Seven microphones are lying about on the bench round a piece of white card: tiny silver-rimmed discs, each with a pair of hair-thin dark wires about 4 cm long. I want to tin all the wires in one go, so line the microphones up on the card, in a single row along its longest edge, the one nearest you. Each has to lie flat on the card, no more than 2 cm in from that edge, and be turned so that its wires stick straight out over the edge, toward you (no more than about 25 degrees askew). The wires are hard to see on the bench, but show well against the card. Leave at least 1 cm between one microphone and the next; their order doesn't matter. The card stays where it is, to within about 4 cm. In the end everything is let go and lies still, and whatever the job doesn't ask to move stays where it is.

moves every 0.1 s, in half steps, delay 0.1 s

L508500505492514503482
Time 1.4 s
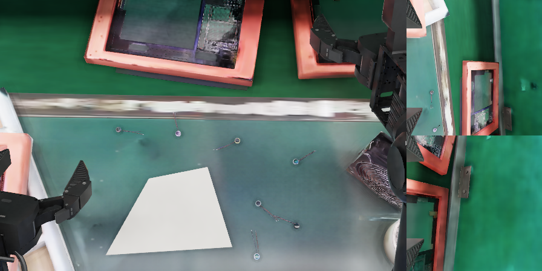C572 R557680357490556582599500512108e566673232 L441690303515562577599498483108e414671181

L515502509484528505482
L510492523484534507477
L512492525481536509484
L520498533475552518477e334410674
L521510537466570527483e325352713
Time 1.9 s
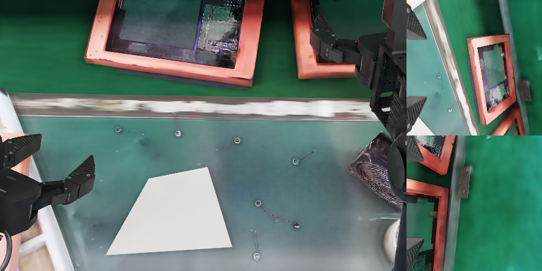C572 R557680357490556582599500512108e566673232 L448692305532573560589497455081e401669202

L509516541468566530479e370334698
L505522536478552530486
L519534519482548525483
L523532518486546525488
L523538518486550529482
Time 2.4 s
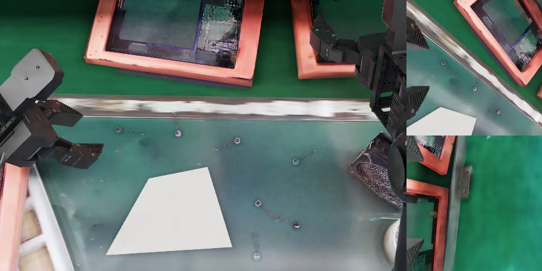C572 R557680357490556582599500512108e566673232 L454698312534592519552499414051e381638246

L526542522488554531487
L528548526491566541475
L530552532493578549480
L520542527497560540486
L503534520500536528494
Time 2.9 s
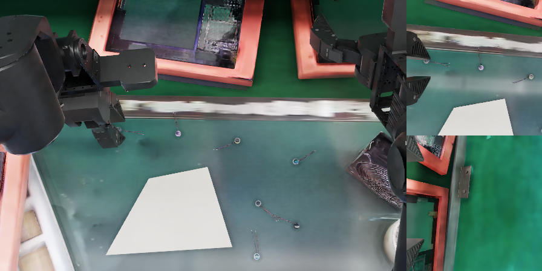C572 R557680357490556582599500512108e566673232 L463708318509600500500500400025e394625268

L497518510501516514500
L498506502500504504500
hold
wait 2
L492512505
L488524507
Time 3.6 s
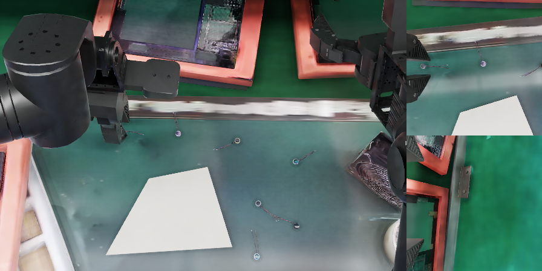C572 R557680357490556582599500512108e566673232 L463712320500600500488500401021e401623273

L490528503
L494524498
L498514498500500500495
L500508498500500500495
L502504498500500500487
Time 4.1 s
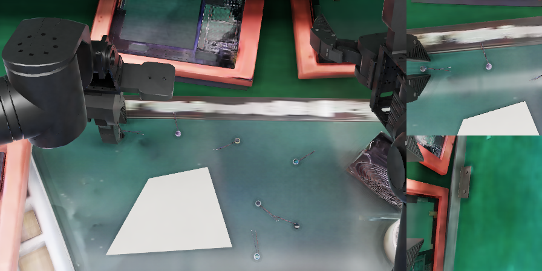C572 R557680357490556582599500512108e566673232 L461716321500600500489500401019e401624273

L502504498500500500489
L500502498500502500493
hold
hold
hold
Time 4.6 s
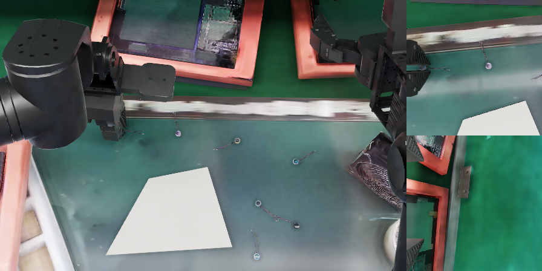C572 R557680357490556582599500512108e566673232 L461716321500600500488500401008e401624273

L500482498
L500462500
L500468504
L502486504
hold
hold
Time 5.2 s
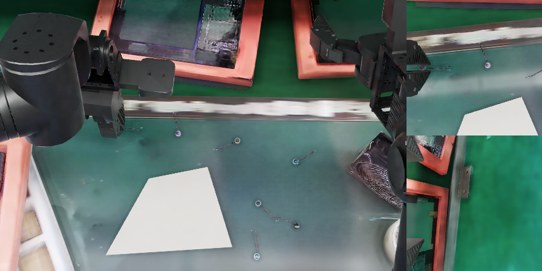C572 R557680357490556582599500512108e566673232 L461712320500600500488500401008e399621272

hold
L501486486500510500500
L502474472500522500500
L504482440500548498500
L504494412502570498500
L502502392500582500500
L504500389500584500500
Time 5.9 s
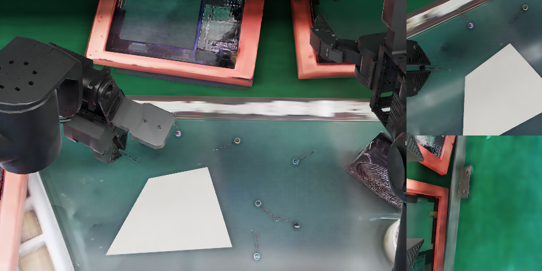C572 R557680357490556582599500512108e566673232 L463709303501600501443501418007e392617268

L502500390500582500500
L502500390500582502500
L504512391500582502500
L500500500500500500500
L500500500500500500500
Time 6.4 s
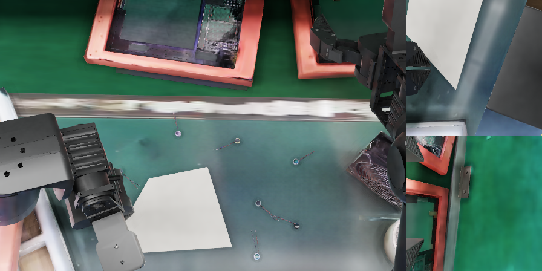C572 R557680357490556582599500512108e566673232 L463710282501600499409500458004e387614264

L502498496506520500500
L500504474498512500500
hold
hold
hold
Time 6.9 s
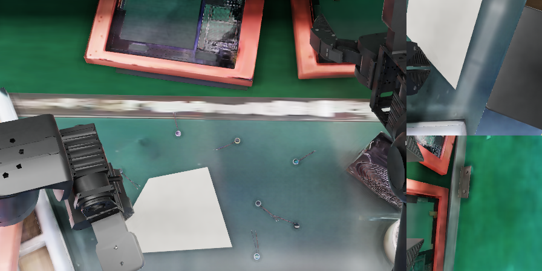C572 R557680357490556582599500512108e566673232 L463709281501600501406502466004e386615264

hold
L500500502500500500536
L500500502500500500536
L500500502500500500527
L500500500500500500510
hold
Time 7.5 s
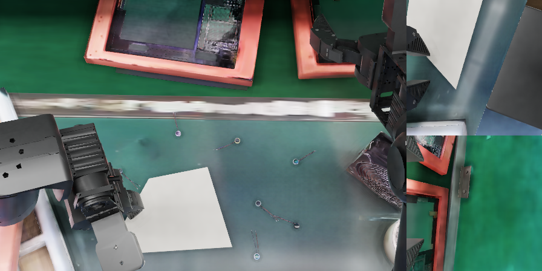C572 R557680357490556582599500512108e566673232 L463709281501600501406502466039e387615264

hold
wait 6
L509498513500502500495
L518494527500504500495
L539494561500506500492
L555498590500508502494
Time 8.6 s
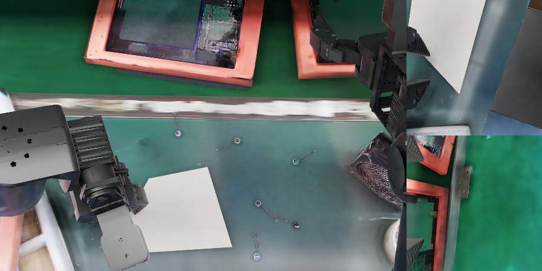C572 R557680357490556582599500512108e566673232 L466709285501600501405501469035e390614267

L564498608500508502491
L564500606500510500494
L562512606500508500491
L560524602500508502494
L541528573
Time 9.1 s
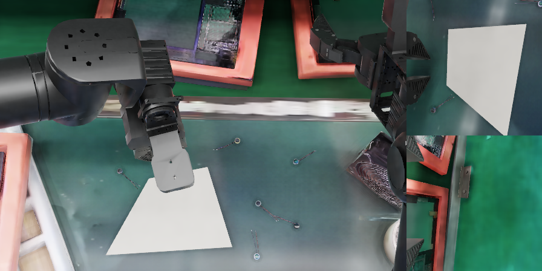C572 R557680357490556582599500512108e566673232 L483710310500600500402500479024e411615280

L525526546500500500500
L509516519
L502506506
hold
hold
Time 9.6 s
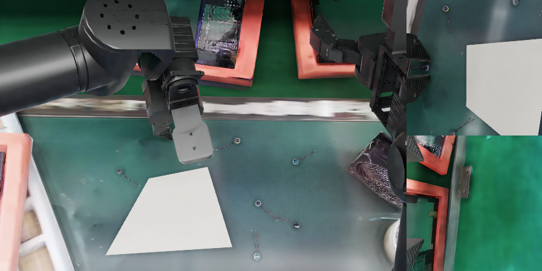C572 R557680357490556582599500512108e566673232 L487714319500600500402500480022e423618283

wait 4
L502510498
L502520498
L500518498498500500494
L496510500498500502494
L498504500500500502486
